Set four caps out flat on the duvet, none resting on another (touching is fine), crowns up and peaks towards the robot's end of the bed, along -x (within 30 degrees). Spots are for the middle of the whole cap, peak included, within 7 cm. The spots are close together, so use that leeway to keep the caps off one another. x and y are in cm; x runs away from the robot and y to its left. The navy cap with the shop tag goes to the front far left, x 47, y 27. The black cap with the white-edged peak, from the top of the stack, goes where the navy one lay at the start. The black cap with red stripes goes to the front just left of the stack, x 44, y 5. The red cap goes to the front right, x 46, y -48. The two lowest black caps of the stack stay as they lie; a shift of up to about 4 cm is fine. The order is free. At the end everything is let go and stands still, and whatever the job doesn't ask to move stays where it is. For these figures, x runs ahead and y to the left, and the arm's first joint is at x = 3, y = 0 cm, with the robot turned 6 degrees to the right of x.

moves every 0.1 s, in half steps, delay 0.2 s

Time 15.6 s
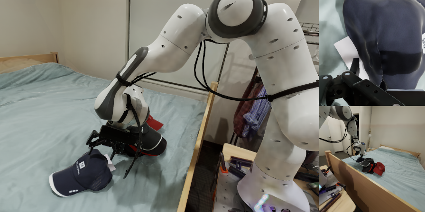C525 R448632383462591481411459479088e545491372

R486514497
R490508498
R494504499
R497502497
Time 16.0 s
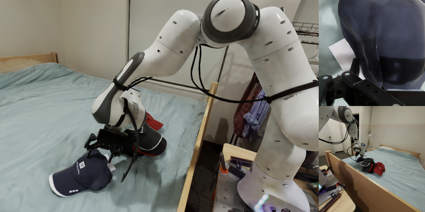C525 R446634383462590481412458479088e543493372

hold
hold
hold
R498500498502498500460
R498502498502498500460
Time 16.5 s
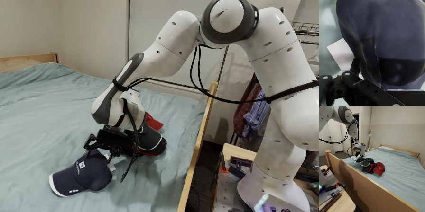C525 R445634382462590481412458479088e543494372

R500502500502498498460
R502504498500498498460
R504504499500500498460
R504504499500500498460
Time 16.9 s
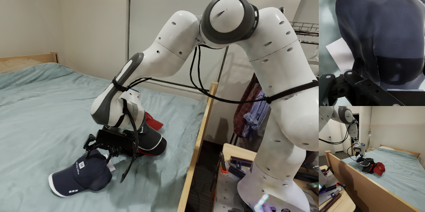C525 R445634382462590482412458477084e543494372

R504504499
R504504499
R504504499
R505504497
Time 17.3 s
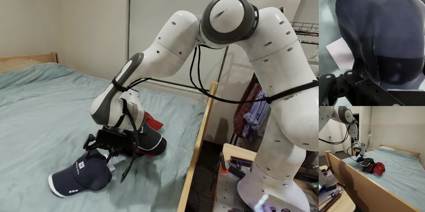C525 R445634382462591482412458477084e543494372

R505494497
R505484497
R505458497
R507434497
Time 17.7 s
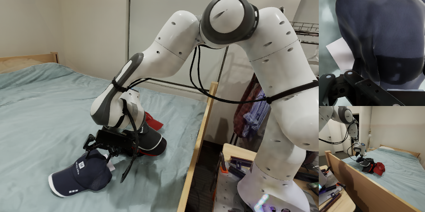C525 R445634383462591482412459476084e543493371

R507426497
R509422498
R513434497
R515450497
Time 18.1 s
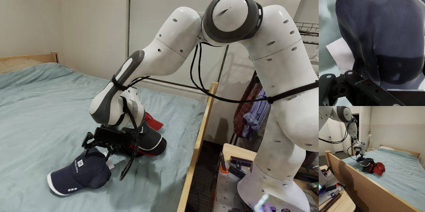C525 R444629383462591483412459476083e544492369

R515464497
R515472497
R513474497
R511472496
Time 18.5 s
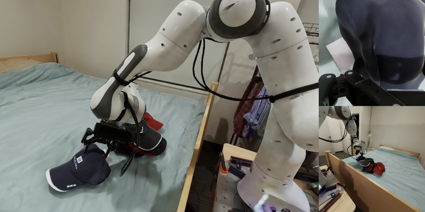C525 R444627383462591483412459476083e545489368

R509472498
R507478497
R506486499
R504496501
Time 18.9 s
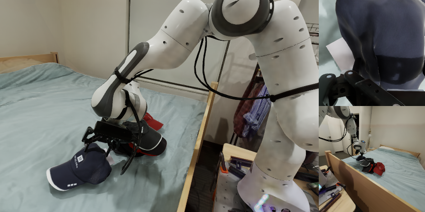C525 R445624382462591482412459477083e547488368

R502504502
R500506502
R497506503
R495504503
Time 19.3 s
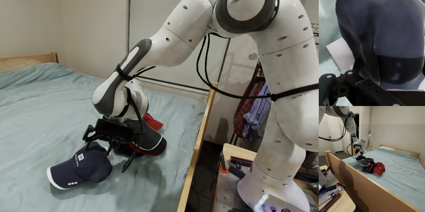C525 R446623382463591482412459477083e548486367

R494504501
R494504499
R494504499
R494504499
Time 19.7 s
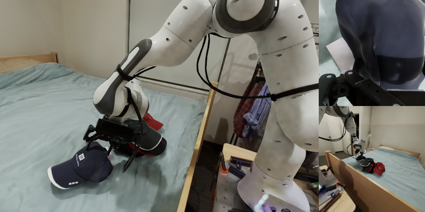C525 R446623382463591482412459477083e548486367

R494504499
R494504499
R494504501
R493502503
R493502503
R495500503
hold
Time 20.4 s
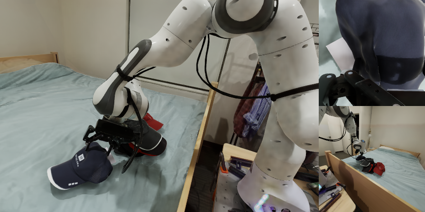C525 R446623382463591482412459477083e548486368

hold
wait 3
R501500494500494500490
R504500489500488500490
R507498475498470500490
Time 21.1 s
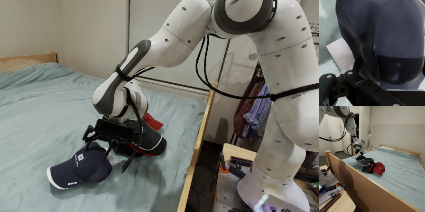C525 R445623382462591482412459477083e548487368

R512496466498454500490
R518492457498438498490
R521490451498426498490
R522488445498420498490
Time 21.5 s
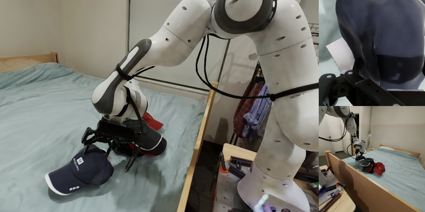C525 R446623377467591474418459461083e548487369

R523486442500416498490
R523488442500416498490
R523490440500416498490
R523492442498416498490
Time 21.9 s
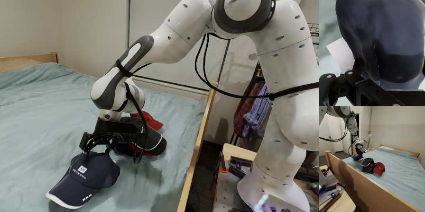C525 R450622368481591462441459430083e548487370

R522496443498416498490
R520498443498416498490
R521500441501416496490
R523504433501414496490
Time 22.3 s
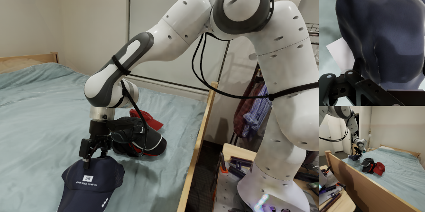C525 R453620359499590457476458412083e547488370

R522508427503414497490
R524512419503414497490
R527514414503414497490
R527514412505414497490
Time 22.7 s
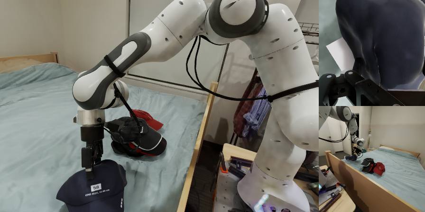C525 R457619348518590460515458411083e544491368

R529514414505414497490
R525516422505420497490
R524520427505426497490
R517528448505442497490
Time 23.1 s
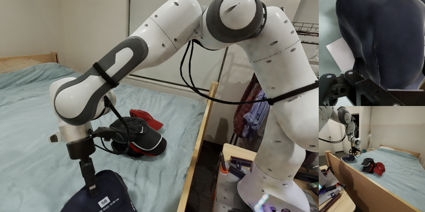C525 R462621334534590472551458425083e539494363

R512538464505454497490
R507544485505472497490
R503546497505484497490
R499538504505492497490
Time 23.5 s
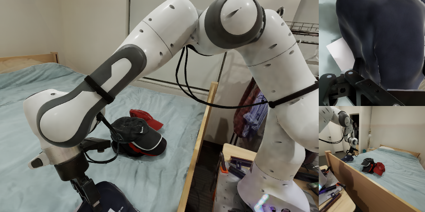C525 R465625326540590482568458441083e536498359

R497528505504494499490
R495518505504496501490
R495510505506496501490
R495506505506496501490
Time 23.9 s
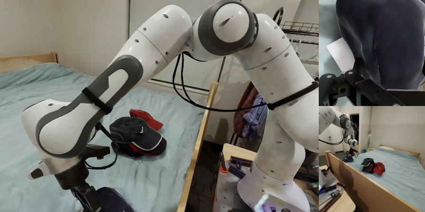C525 R465630326542589482569456442083e534501359

R495504505506496501490
R497504505506496501514
R497504503506496501505
R500504502506496501505
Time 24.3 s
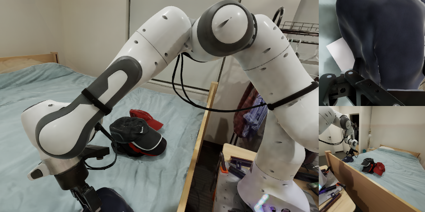C525 R465630326541589483569457443083e534501359

hold
hold
hold
hold
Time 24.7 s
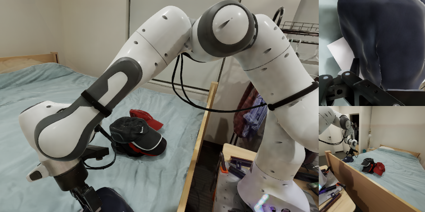C525 R465631326541590485571458443088e534502358

hold
hold
hold
hold
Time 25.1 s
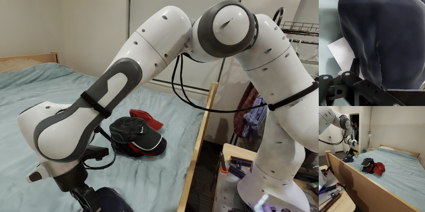C525 R465631326541590486571458443088e533502357

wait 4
R496490501
R491482502
R484458509500502500500
R478438516502504498500
R482418537508512500500
R486406556516520503500
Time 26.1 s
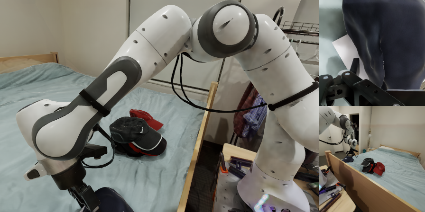C525 R462628327540591486571460442088e534500357

R500408586527534508500
R515412610537544510500
R534420626543552511500
R544428630546556516500
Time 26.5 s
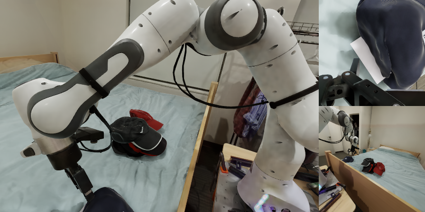C525 R457616337534593490563470428088e539494357

R547436631549558519500
R550440629549558519500
R550448627549558519500
R547456623549558519500
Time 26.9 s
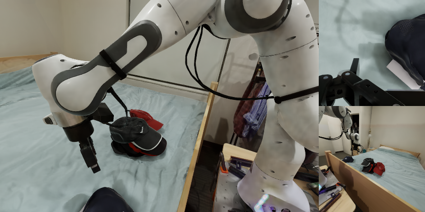C525 R459606358526597505540494408088e547485357

R545470622549560519500
R544480620549560519500
R542488619549560519500
R538490619549558521500
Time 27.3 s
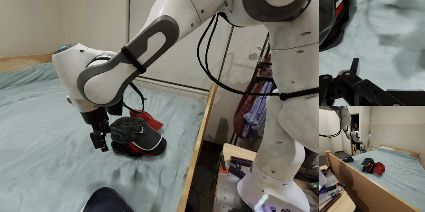C525 R463600379521595524509522403088e554479356

R534492610543554518500
R532492599539548517500
R526494571530536513500
R520496549523526509500
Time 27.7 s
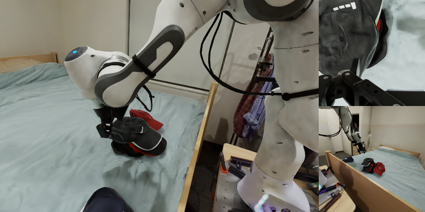C525 R467599398521589540478544413088e555478356

R515502524513516505500
R512504509506508501500
R512506501
R510508500
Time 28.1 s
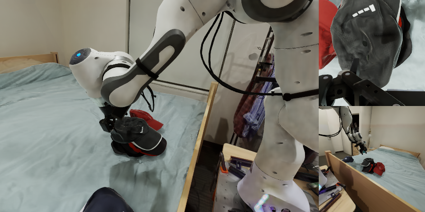C525 R468597404522586546467550420088e555478356

R510508500
R510508500
R511506498
R506504499
